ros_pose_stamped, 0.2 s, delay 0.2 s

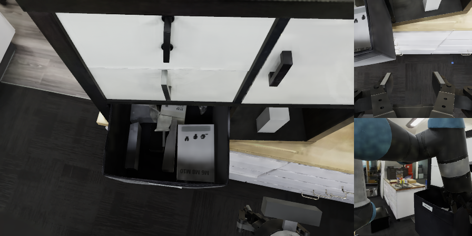R 439 -307 409, 39 -1 -92, -2 -100 0, 53. Camera 402 -115 1051, 34 5 -94, 17 -99 1
pose: {position: {x: 0.4388, y: -0.3071, z: 0.4089}, orientation: {x: 0.980, y: -0.008, z: 0.197, w: 0.001}}
gripper: {position: 0.0528}

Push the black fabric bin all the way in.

pose: {position: {x: 0.4112, y: -0.2933, z: 0.4287}, orientation: {x: 0.983, y: -0.015, z: 0.182, w: 0.004}}
gripper: {position: 0.0508}
